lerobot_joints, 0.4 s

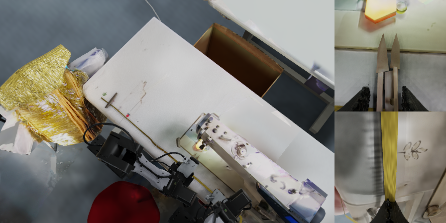R joints -11 52 22 -42 13 -102, 163 -302 23, 24 -28 -93, 97 0 25, 2. L joints -77 103 51 -29 -42 -76, 178 -48 17, 68 3 -74, 4 -100 -1, 34. Camera -8 -98 1341, 23 20 -95, 65 -76 0
{"right_j1.pos": -11.0, "right_j2.pos": 52.4, "right_j3.pos": 22.1, "right_j4.pos": -41.7, "right_j5.pos": 13.0, "right_j6.pos": -102.0, "right_grip.pos": 2, "left_j1.pos": -77.5, "left_j2.pos": 103.3, "left_j3.pos": 51.4, "left_j4.pos": -29.2, "left_j5.pos": -42.4, "left_j6.pos": -76.4, "left_grip.pos": 36}

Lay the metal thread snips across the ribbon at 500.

{"right_j1.pos": -7.9, "right_j2.pos": 52.4, "right_j3.pos": 20.9, "right_j4.pos": -36.8, "right_j5.pos": 13.3, "right_j6.pos": -98.7, "right_grip.pos": 0, "left_j1.pos": -76.1, "left_j2.pos": 92.9, "left_j3.pos": 58.2, "left_j4.pos": -46.7, "left_j5.pos": -35.2, "left_j6.pos": -74.7, "left_grip.pos": 36}
